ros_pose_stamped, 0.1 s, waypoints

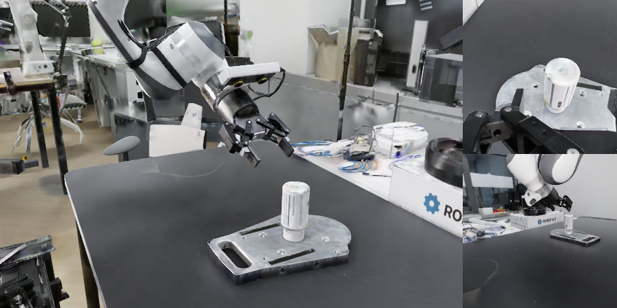R 596 95 162, 13 -82 -55, -99 -16 0, 87. Camera 140 -528 438, 47 82 -33, 87 -50 0
pose: {position: {x: 0.5961, y: 0.0953, z: 0.1621}, orientation: {x: 0.671, y: -0.572, z: 0.360, w: 0.307}}
gripper: {position: 0.0873}

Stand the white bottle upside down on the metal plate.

pose: {position: {x: 0.5904, y: 0.0906, z: 0.1703}, orientation: {x: 0.666, y: -0.581, z: 0.355, w: 0.305}}
gripper: {position: 0.0876}
